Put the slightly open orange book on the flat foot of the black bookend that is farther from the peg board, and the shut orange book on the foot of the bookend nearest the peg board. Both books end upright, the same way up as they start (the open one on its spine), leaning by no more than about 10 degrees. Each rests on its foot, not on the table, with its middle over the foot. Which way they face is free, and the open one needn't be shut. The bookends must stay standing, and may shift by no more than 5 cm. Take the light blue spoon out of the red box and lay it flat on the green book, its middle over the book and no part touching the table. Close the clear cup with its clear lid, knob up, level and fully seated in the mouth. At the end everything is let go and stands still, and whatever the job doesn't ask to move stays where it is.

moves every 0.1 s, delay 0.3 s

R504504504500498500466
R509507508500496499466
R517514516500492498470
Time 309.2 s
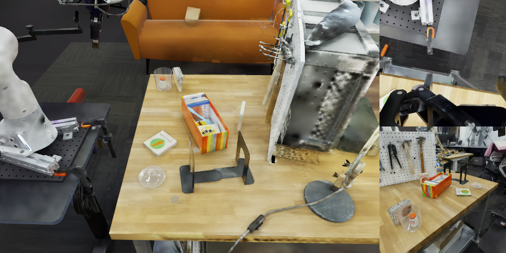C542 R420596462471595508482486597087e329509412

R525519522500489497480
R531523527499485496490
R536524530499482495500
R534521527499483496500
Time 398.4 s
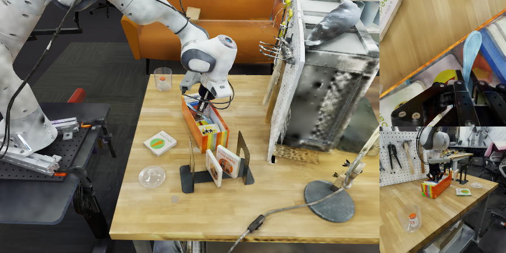C542 R511671454475596511529497595011e427542434

R494484498
R494484498
R493484498
R493483498
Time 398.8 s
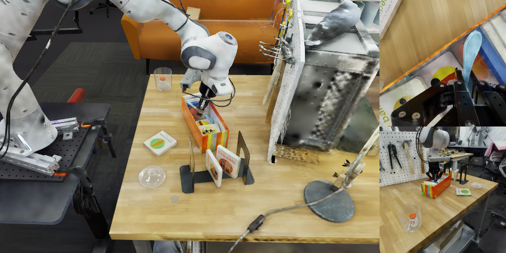C542 R512669454476596511529496595011e426541433

R493482498
R493483497
R493483497
R493483497
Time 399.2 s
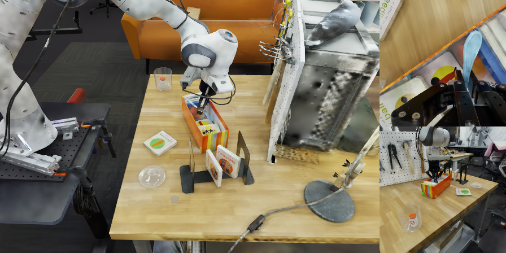C542 R512667454476596512529496595011e425540433

R493484497
R493486497
R493489497
R493491497
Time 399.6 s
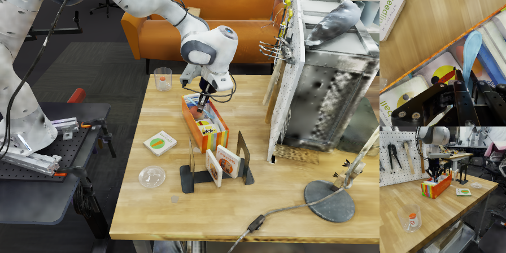C542 R512664454476596512529495595011e425539433

R493492497
R494493497
R496495497
R498498498
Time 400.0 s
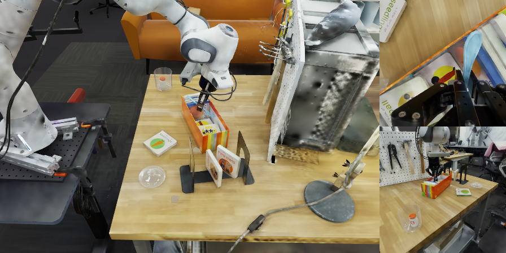C542 R512662454476596512529495596011e424538433

R499500498
R500501498
R501502499
hold
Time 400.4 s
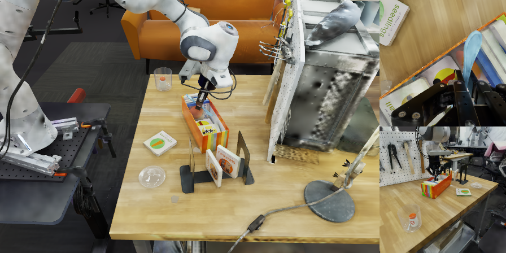C542 R511660454475596512529496595011e423537433

hold
hold
hold
hold
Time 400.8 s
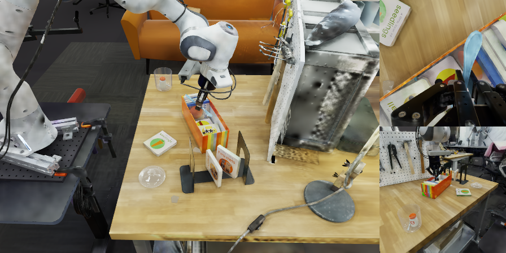C542 R510661454474596511530497595011e423537433

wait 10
R499495500
R496489499
R491478497500503498490
R486468495499506497490
R476463490497513493490
R468462485495518490490
R461470480493521488490
R455478478493522487490
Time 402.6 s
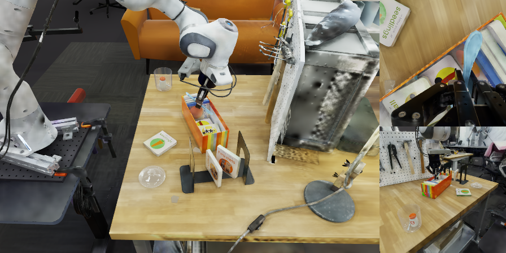C542 R510656453477597511534497594011e420533432

R453487478492523487490
R453494477492523488490
R456499478491523488490
R459501478491523488490
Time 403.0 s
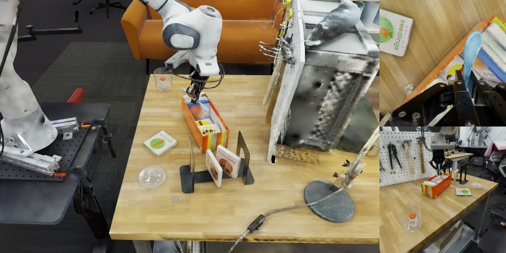C542 R505650449489599508551499586011e411523431

R461503479490523489490
R463504480490524489490
R465505480490524490490
R466506481491524490490
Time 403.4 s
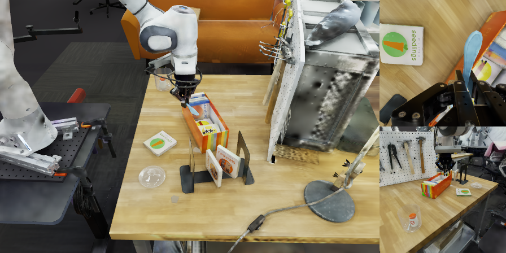C542 R497651443501600499569501573011e401516431

R467506481491523491490
R468507481490523492490
R468507481490523493490
R468508481490523494490
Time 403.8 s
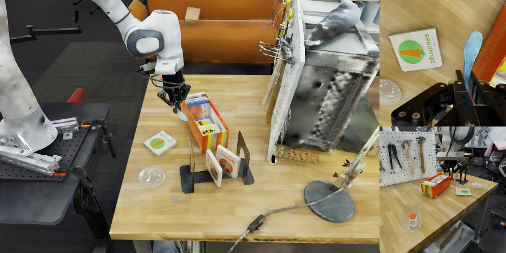C542 R488654437509598482586502552011e396514433

R468511481490523495490
R470513481490521497490
R475513482491517498490
R481514485492514499490
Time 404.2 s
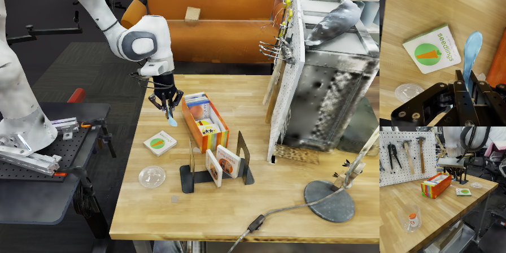C542 R482657433510595470594500534011e394513436

R485514486493511500490
R488513488494509500490
R491511489495507500490
R493509490495507500490
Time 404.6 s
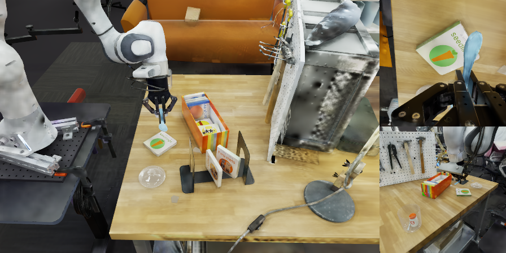C542 R475661429507592461598499517011e393514439

R495506491496505501490
R497506493497504501490
R498506494497503501490
R498506495498503501490
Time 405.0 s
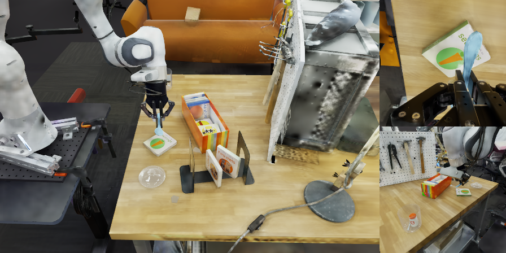C542 R473664428505590457599500511011e395516443

R498504496
R498502497
R498501498
R497500498
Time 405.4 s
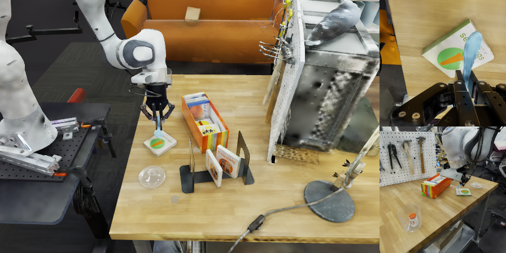C542 R473666427504589455600500509011e396518444

R497500499
R497500499
hold
hold
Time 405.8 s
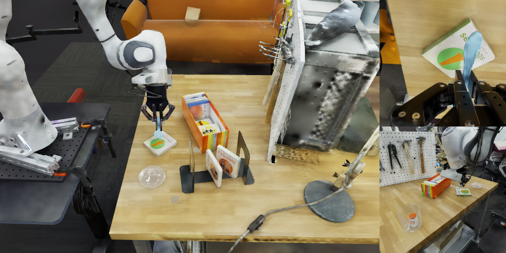C542 R473667426504589455600500508011e397518445

hold
hold
hold
hold
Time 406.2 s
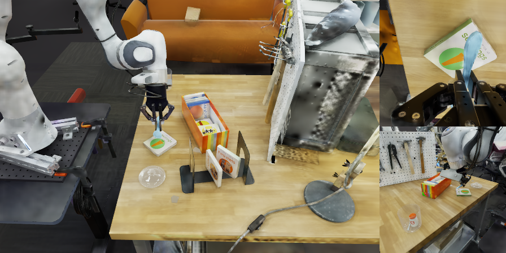C542 R472667426503589455600500506011e397518445

hold
R501509500
R502516501
R503518501
R504521503
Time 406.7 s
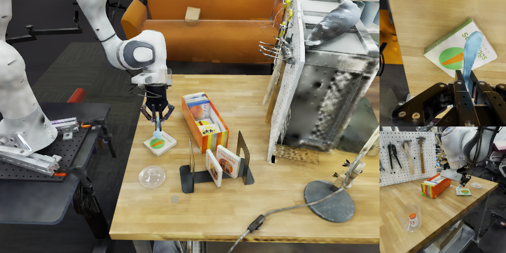C542 R472667426502589455600501507011e397519446

R505521505
R505521505
R505519505
R505517505502499498490
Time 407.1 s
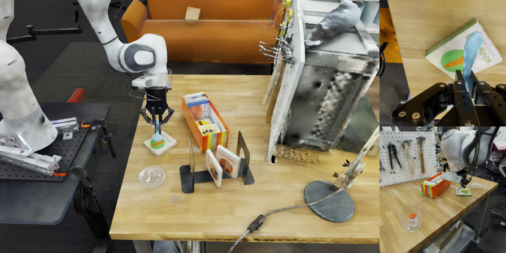C542 R471670425501588453600502506011e399521448

R505516505503499498490
R505516505503500498490
R504515505503500498490
R504512504503500498490
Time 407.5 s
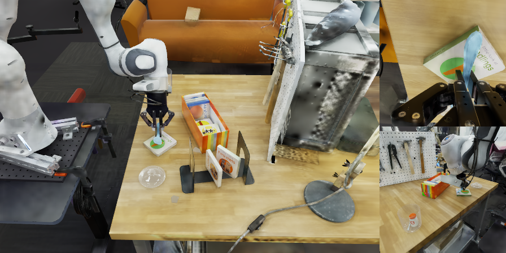C542 R472674425502588452600502507011e401524451

R504509504503500498490
R503507505503501498490
R503506505503501498490
R503505505503501498490
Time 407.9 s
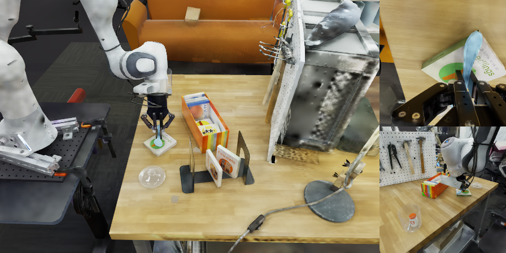C542 R472676425502588452600502508011e402525452

R503505504503501499490
R502503502
R501502501
hold
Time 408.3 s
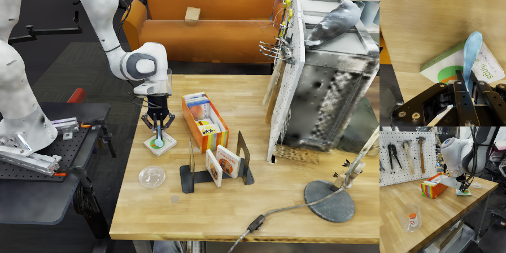C542 R472677426502589454600501508011e403526452

hold
hold
hold
hold
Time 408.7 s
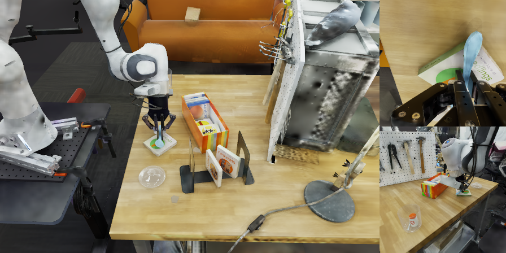C542 R473678426502589455600501507011e404526451

hold
R500499500499500500529
R500499500499500500529
R500499500499500500528
R500499500499500500518
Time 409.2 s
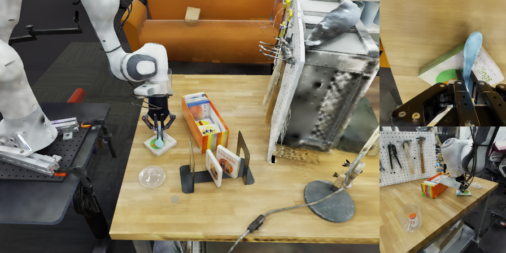C542 R473678426502589455600501507011e404526451

R499499500499500500509
hold
hold
R500499498
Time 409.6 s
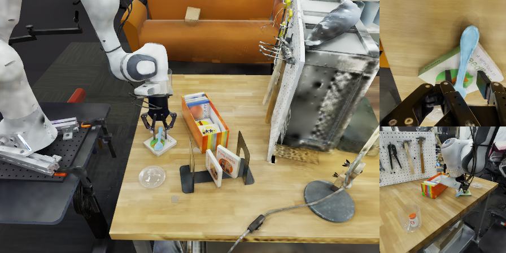C542 R473678427503589455600501507040e404526451

R500499497
R500499497
R500499498
hold
hold
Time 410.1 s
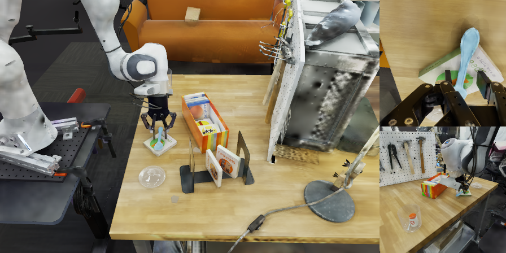C542 R473678427503589455600500507040e403526452

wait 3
R498493499
R495487499
R495481493502499500512
R494475488504499500512
R491476475509499501508
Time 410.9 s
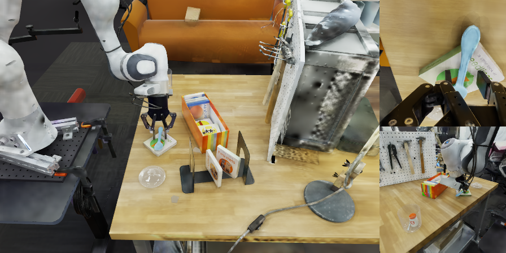C542 R473678426502589454600501507040e403526451

R488478464513499501500
R487484469513499501500
R488487467516498501500
R488489467518498500500
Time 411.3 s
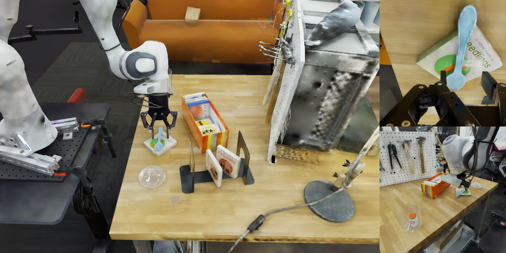C542 R473673420502589455600501506052e402523448

R489490469520497500500
R490490467521498499500
R492489466522498499500
R493488470521498498500
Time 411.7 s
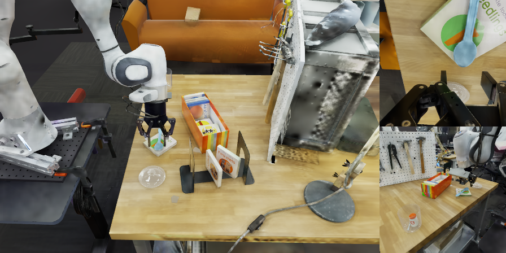C542 R472671408500593464600502505051e402519438

R495487472519498497500
R497487476516498497500
R497488480513498497500
R498489487510498497500
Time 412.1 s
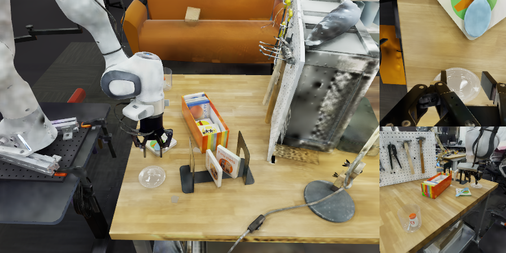C542 R470671395497598481600504505051e403516424

R499490490508498497500
R499491493506498498500
R500491494506498498500
R500491494505498498500
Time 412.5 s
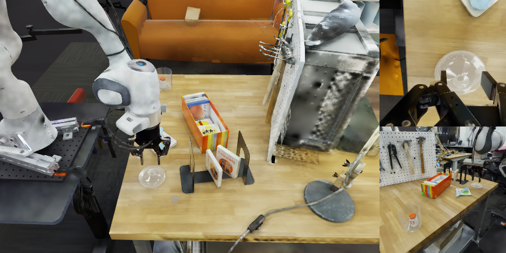C542 R469669387498600492600503506051e402515415

R500491493505499499500
R500491496504499499500
R500491496504499499500
R501491496504499498500
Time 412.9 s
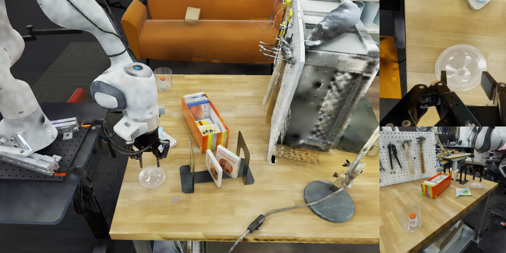C542 R469669385499600495600502507051e402515413

R501491497504499498500
R500491498503499499500
R500492500503499499500
R500492502
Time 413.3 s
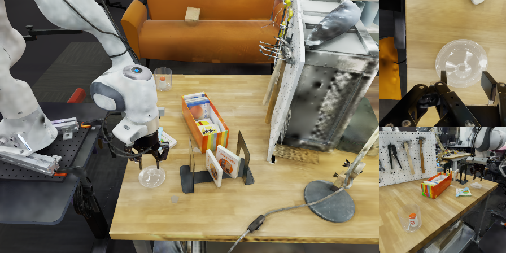C542 R469669382499600497600502507051e401515411

R500492502
R500492502
R500493501
R499494501
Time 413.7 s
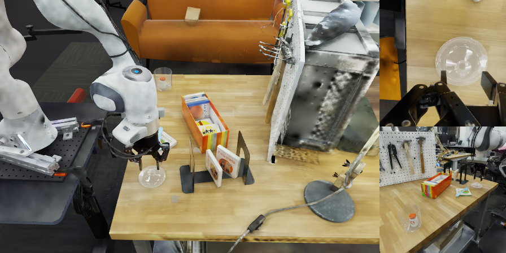C542 R469668382498600498600502507051e401515411

R499497501
R498499502
R497501502
R497502501
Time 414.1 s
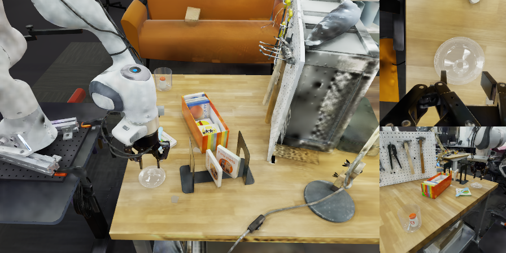C542 R470667382499600500600501508051e400514410

R498502501
hold
hold
hold
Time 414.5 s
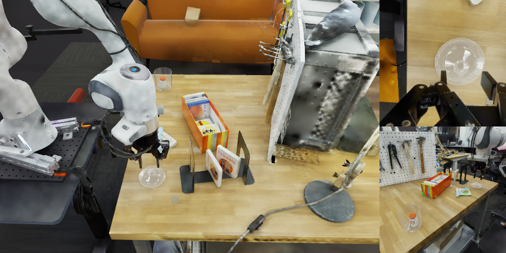C542 R469666382499600500600501508051e399514410

hold
R502508500
R503515500
R503517500
R504521498
R504523496
R504523495
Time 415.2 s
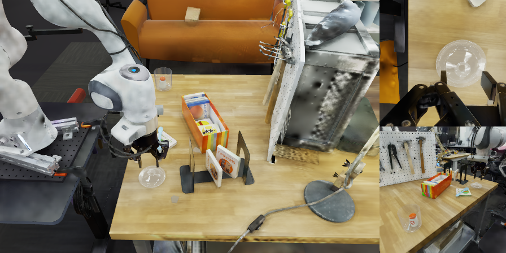C542 R469667383499600501600501507051e400514410

R505522495
R506520495
R506519495
R507519494
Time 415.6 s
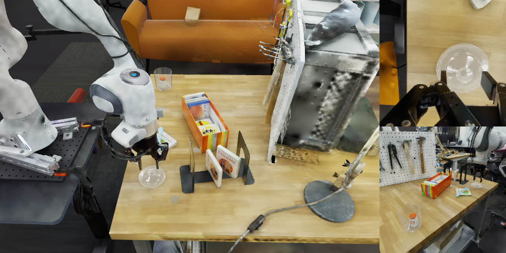C542 R468671384499600501600501507051e402516410

R508517494
R508515494
R509512494
R509510494
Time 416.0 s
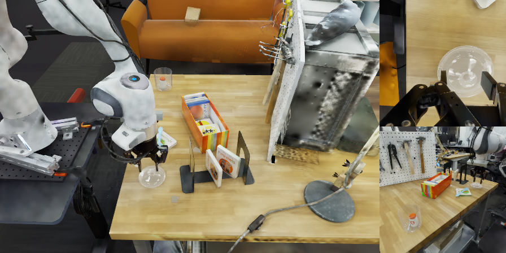C542 R468674384499600501600501507051e405517410

R509509494
R508509494
R507509495
R505507497
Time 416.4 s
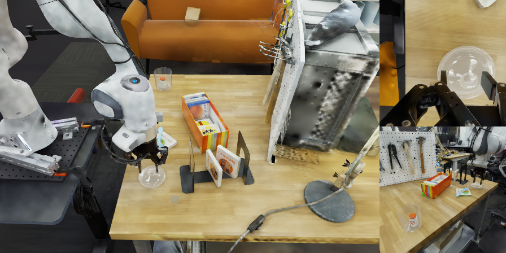C542 R468675384499600501600501507051e406518409

R503505498
hold
hold
R499497501
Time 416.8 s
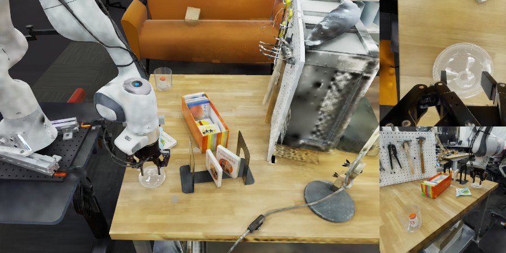C542 R470677382499600500600501508051e408520409

R499497501
R498497501
R498497501
R498497501
R498497501
R498497501
R498497501
R498497501
R498497501
R497498501
R497499501
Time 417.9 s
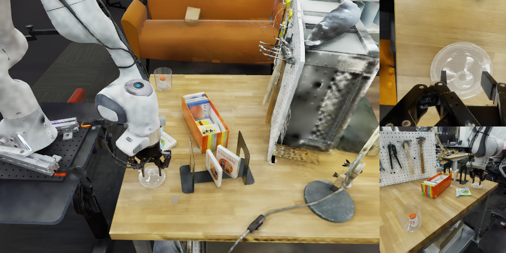C542 R470678382499600500600501508051e409520409

R498500501
hold
hold
hold
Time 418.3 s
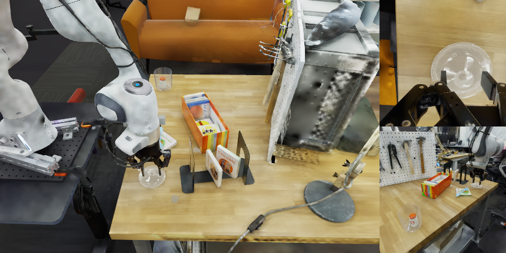C542 R470677382500600500600500508051e408520409

hold
R500500500500500500460
R500500500500500500460
R500500500500500500460
R500500500500500500462
